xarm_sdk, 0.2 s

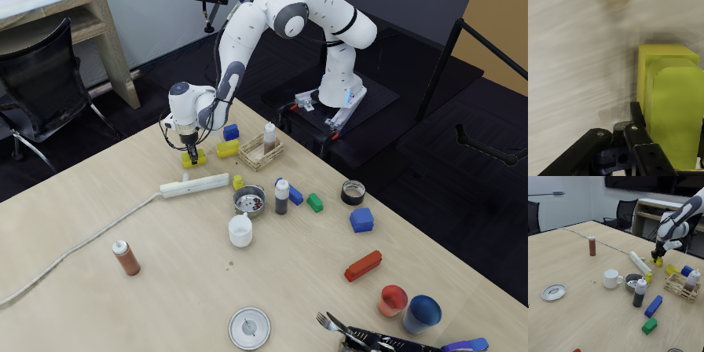R 638 -173 26, 0 0 -100, 33 95 1, 32. Camera 1091 795 1122, -42 -49 -76, -76 65 0
arm.set_servo_cartesian([637.7, -173.2, 25.9, 179.7, 0.2, 160.9])
arm.set_gripper_position(307)

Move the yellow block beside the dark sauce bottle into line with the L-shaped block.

arm.set_servo_cartesian([636.9, -173.6, 27.9, 179.8, 0.1, 161.0])
arm.set_gripper_position(1)
